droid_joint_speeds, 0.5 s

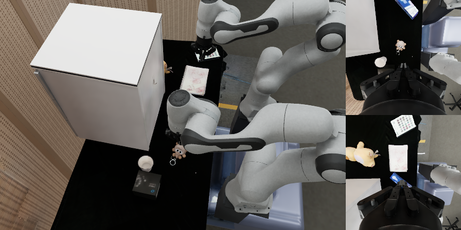R joints -1 -41 -6 -155 -2 114 38, 327 -290 292, 0 3 -100, -100 -4 0, 2. L joints -3 -40 -5 -156 -5 114 36, 316 192 281, -4 -2 -100, -100 -6 4, 3. Camera 219 681 1317, 14 -50 -85, -97 -26 0

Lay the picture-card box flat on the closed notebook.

[-0.04, 0.12, -0.16, 0.03, -0.05, 0.06, -0.22, 1.00, -0.13, 0.07, -0.19, -0.02, -0.18, 0.14, -0.24, 1.00]
